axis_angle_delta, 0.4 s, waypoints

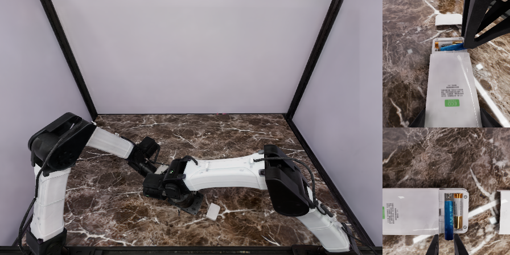R 166 12 42, 32 -14 -94, -43 -90 -1, 15. L 231 83 19, -36 -75 -55, -90 44 0, 54. Camera -173 2 678, 76 1 -65, 0 -100 0

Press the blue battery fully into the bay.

right position: 0.1 -0.2 0.1; rotation: -0.52 -0.56 -0.65 0.7; gripper: 1.4
left position: 0.0 0.0 0.0; gripper: 4.2
